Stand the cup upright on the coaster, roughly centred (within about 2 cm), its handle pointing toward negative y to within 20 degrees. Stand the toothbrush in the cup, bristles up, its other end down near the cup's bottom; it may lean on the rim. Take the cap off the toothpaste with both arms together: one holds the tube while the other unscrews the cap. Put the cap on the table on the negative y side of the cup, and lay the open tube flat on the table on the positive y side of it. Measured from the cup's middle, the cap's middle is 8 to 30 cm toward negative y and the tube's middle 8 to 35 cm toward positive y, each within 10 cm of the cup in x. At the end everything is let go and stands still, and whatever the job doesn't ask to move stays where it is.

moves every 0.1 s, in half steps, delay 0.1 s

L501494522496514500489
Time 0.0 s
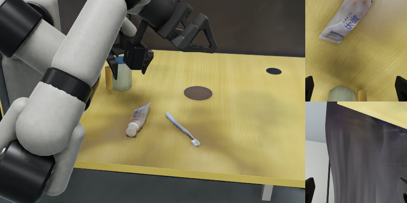C530 R524568427571563531460501591089e459586357 L483638531499600502410500457089e413549557

L505486543492528499489
L501474591490544501483
L504466617486558498490
L498468633484564500484
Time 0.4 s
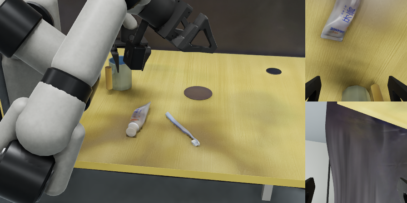C530 R524568427571563531460501591089e459586357 L483637536498600494403497477073e407544555

L495476626482568502490
L492496612479568504483
L494510598479566504489
L495538560484550502484
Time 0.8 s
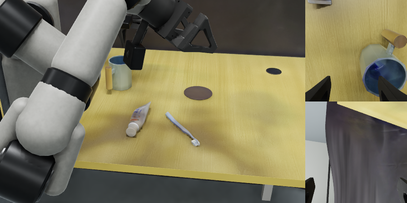C530 R524568427571563531460501591089e459586357 L483629567493598483405498531048e408545557

L497558526488532501490
L498544496492518501495
L501522492496506502500
L504500497
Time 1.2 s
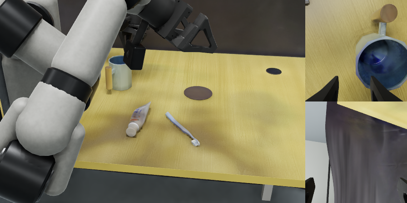C530 R524568427571563531460501591089e459586357 L482637573487597478413500549034e416555559

L506496499
L504496498
L504498498
L504498498
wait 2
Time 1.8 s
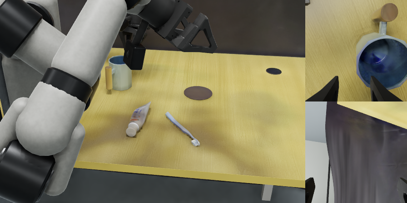C530 R524568427571563531460501591089e459586357 L482637574488597479413500549034e417556559

hold
L498524502496502503500
L496546503491502505500
L491560495491500505500
L486564486495502505500
L490550485
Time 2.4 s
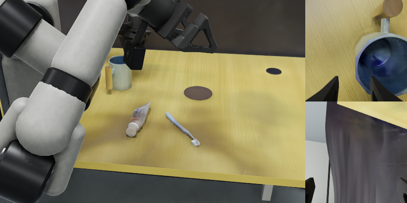C530 R524568427571563531460501591089e459586357 L482644574485596476414500551034e420561560

L493538489
L497520496500498500465
L500508496500498500465
L502504498500498500480
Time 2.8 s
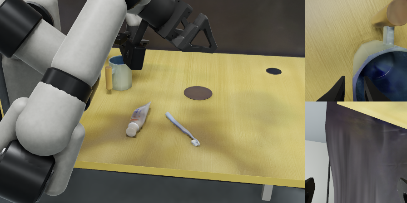C530 R524568427571563531460501591089e459586357 L480649572484596475414499552013e420564560

L500504500500498500494
L500504500500498500494
L500504500500498500494
L500480500
L498458500
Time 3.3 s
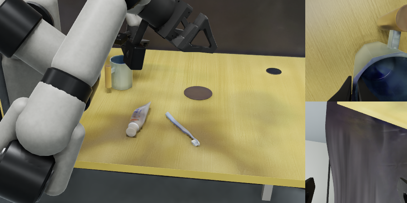C530 R524568427571563531460501591089e459586357 L481649572485596475414499551006e420563560

L514432504500482500494
L531420512502462498494
L547444510502446498494
L551474508502436500494
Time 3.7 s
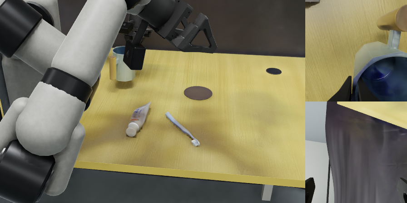C530 R524568427571563531460501591089e459586357 L486638573490596473406500534006e417557559

L552496504500434500494
L552500500498434500494
L556494505500434498494
L560492503500434498494
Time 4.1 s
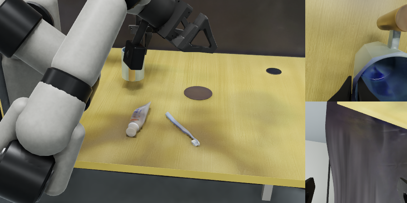C530 R524568427571563531460501591089e459586357 L495638574503596472401498486006e417554559

L563492500498434496494
L561496495498436498494
L559496495498436500494
L565494496500436498494
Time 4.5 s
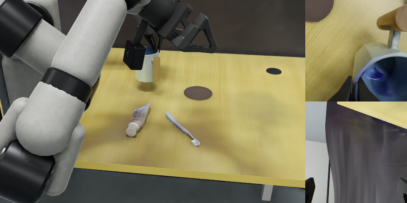C530 R524568427571563531460501591089e459586357 L506638576516596478420500440006e420555559

L565494494500436498494
L565494496498434496494
L564492500498436496494
L556498501498440498494
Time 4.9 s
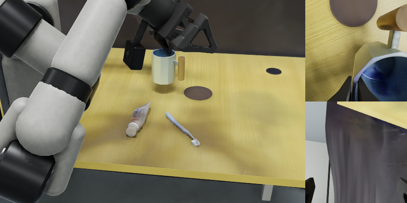C530 R524568427571563531460501591089e459586357 L518638577526596489458501409006e429560558

L541506493498456500494
L530508487496470500494
L515504494496484500494
L506500499
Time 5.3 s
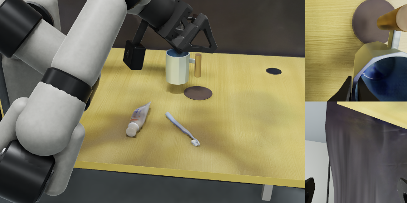C530 R524568427571563531460501591089e459586357 L526638576529596497485501401006e437566556

hold
hold
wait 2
L521502492500496500494
L542508489500492502494
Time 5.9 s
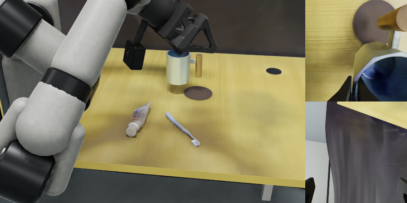C530 R524568427571563531460501591089e459586357 L526638577528596497487501401006e437567556

L569512480500490502494
L584510476502490502494
L571512478502492500494
L553520476500496500494
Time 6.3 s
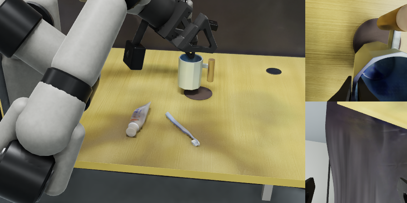C530 R524568427571563531460501591089e459586357 L537643574526597499496500400006e451571549

L528524487
L512522499
L508516503
L504516502
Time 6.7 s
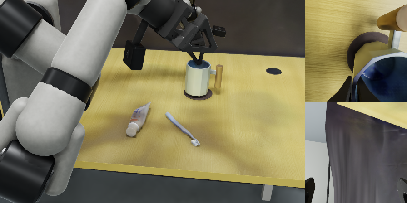C530 R524568427571563531460501591089e459586357 L542647572525597500498500400006e458572544

L504510498500502498529
L504504500500502498529
L504500502500502498523
L502500502500502498505
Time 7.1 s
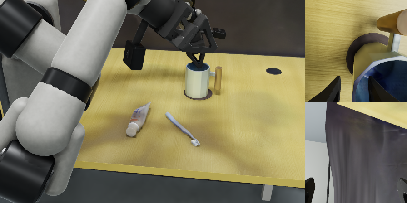C530 R524568427571563531460501591089e459586357 L542649572526597499498499400032e459573544

L502500504
L502500504
hold
hold
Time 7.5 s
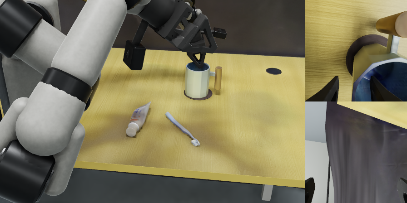C530 R524568427571563531460501591089e459586357 L543648572526596499497499400034e459573544

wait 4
R513508492511500507500 L494474499
R526516481522502515500 L486446500
R548532472537504527491 L458438483498520500500
R558542471548506536491 L440444466498544498500
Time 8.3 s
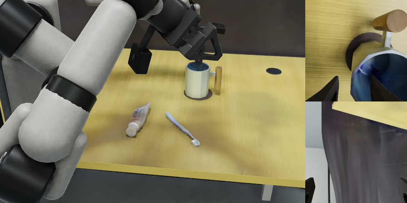C530 R528572425566565538460488591087e459588357 L541642571527596497493499400034e454571547

R561556481551508541490 L425470453494560497500
R555560493553510543500 L425484455495564495500
R547570510553510545493 L425490451495566495500
R544572521551512544500e503538512 L429486451495568493500
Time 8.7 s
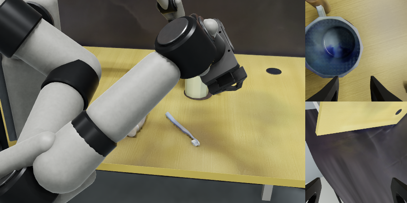C530 R539583423548565559474446580074e458594358 L528638558526595480451495413034e436562556

R532580536549512546493e500538514 L429486451495568493510
R527570546549514546495 L430488449495566495510
R515568556547512548492 L430492445495566495513
R506576565544512552495 L431496441495568493508
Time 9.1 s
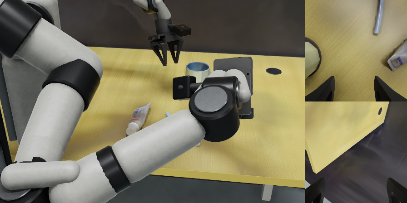C530 R546599431533554577505417556065e458600360 L514636546516592464415495448045e424555558

R496570570540510549493 L429506435493568493512
R489560573541508547500e503524512 L426516431493568495508
R489540557530506536493e503522512 L425538422492564497512
R493518541521506523495 L430550417492560497508
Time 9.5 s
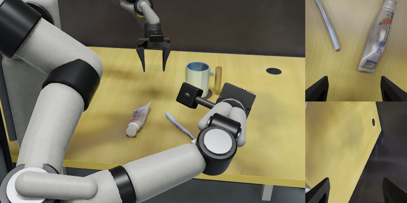C530 R545616444522542588539414531056e459603361 L500637532501590456400499497059e418554558

R502498520511504509500 L454556434494538499505
R499498510503500504500 L476554453498518500500
R502494502 L495530475
R500496502 L501510488
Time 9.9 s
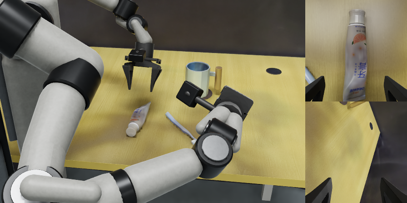C530 R544617448521538590546415525052e459604362 L491647521490589455402499521064e418558558

L506498497
L506498499
L506498499
L506498499
L504498498
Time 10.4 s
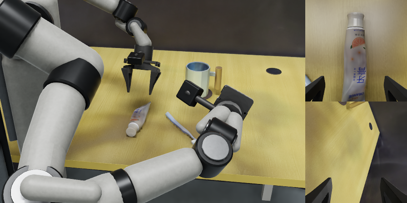C530 R544617448521537590546415524052e459604362 L491648520490589455402499521065e419559558

hold
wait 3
L499526490
L496552481
L486582466
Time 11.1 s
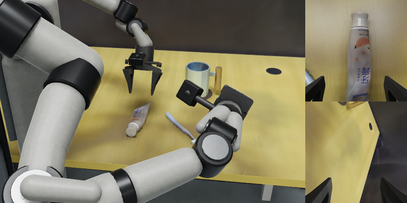C530 R544617448521537591546415524052e459604362 L493649519492589456402501521065e419561558

L479598461
L484580464
L489558471
L492540481
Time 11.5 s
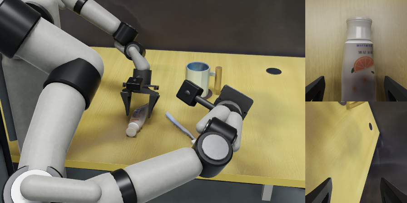C530 R544617448521537591546415524052e459604362 L490665512491589455402501521065e423571557

L494532487
L491522493500500502460
L492512499500500504460
L496506503500500502460
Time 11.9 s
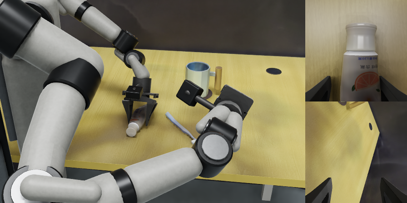C530 R544617448521537591546415524052e459604362 L490669509491589455402501521043e424574557

L496504502500500502465
L494506501500500502466
L494504501500500502466
L496504502
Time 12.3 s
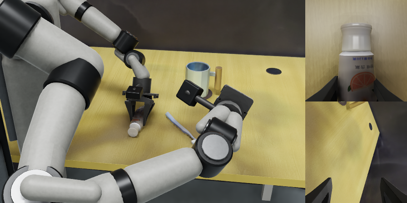C530 R544617448521537591546415524052e459604362 L490670509491589455402501521035e424574556

L496504503
L496504502
L496504502
L496504502
L496504502
L496504502
L496504502
L496504502
L496504502
L496504502
L496504502
L496504502
R499508510507502507500 L496488502
R495516522512504516500 L496472502
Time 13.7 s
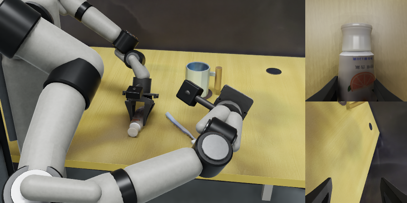C530 R544617449521537591547415524052e459605362 L490670509491589455402501521035e424574557

R484532548522506533500 L503444508498500500490
R478538568529510544500 L515424512
R468542585534510552500 L536422537489498493490
R465538590537512557500 L560426556481498488490
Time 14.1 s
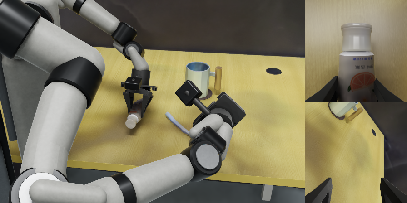C530 R541624457517529594565425511052e460606363 L488663510489588454402498521035e422570557

R458530594537512559500 L565440574479494489490
R457522591535514559500 L562448570477496491490
R451514591535514559500 L562454556477498489490
R445510590535514561500 L553460543479498491490
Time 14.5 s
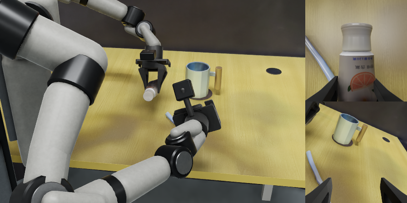C530 R530633479517511598593466487052e457615371 L503649526498580440402509516035e424569558

R439502589535516563500 L537470527483500494490
R435496587533516562500 L530476518489500495490
R430490580533516560500 L518486504493502495490
R431488572531518558500 L509490495
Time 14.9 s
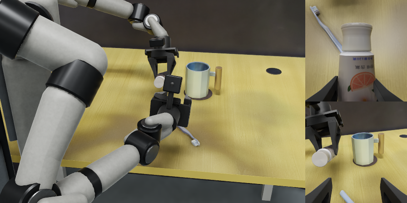C530 R516634497525497597596514475052e448624382 L509645533501574433402514514035e428573557

R447486552523514545500e463514536 L503492494
R464488534516510532500e486504518 L503490494
R488496513506506513500 L505490495
R497498506 L504492497
